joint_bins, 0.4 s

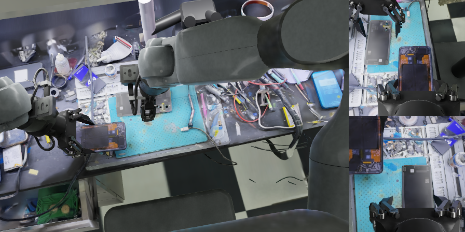R joints 55 81 -114 94 92 -28 -16, 481 18 41, 12 20 -97, 99 -6 11, 89. L joints 117 44 -58 -107 -58 12 36, 392 158 77, -3 -42 -91, -100 5 1, 77. Camera 114 -9 958, 32 -6 -94, -17 -98 0

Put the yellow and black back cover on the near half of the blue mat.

125 131 129 121 129 127 129 253 128 128 128 128 128 128 128 104
